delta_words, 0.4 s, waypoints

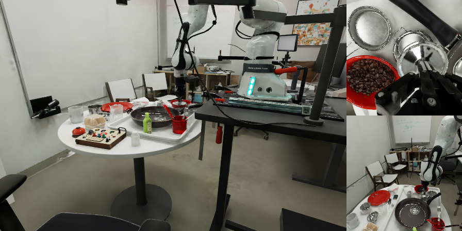R 46 326 1255, 0 100 -1, -57 -1 -82, 2. Camera 430, 0 33 95, 100 0 0

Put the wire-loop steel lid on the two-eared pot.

R right 6 down 31 away 7 tipaway 1 cw 1 close 2
